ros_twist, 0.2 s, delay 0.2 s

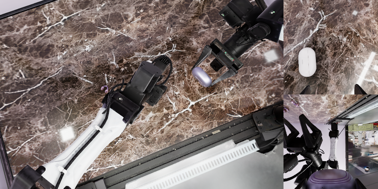R 210 -134 193, -32 88 -34, -94 -33 3, 64. L 268 -10 88, 30 -50 -81, -85 -53 1, 60. Camera 126 91 766, 17 -7 -98, -37 -93 0

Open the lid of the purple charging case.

right_twist: {linear: {x: 0.000, y: 0.000, z: 0.000}, angular: {x: 0.00, y: 0.00, z: 0.00}}
right_gripper: {position: 0.060}
left_twist: {linear: {x: -0.086, y: -0.018, z: 0.072}, angular: {x: -0.36, y: -0.19, z: -0.18}}
left_gripper: {position: 0.060}
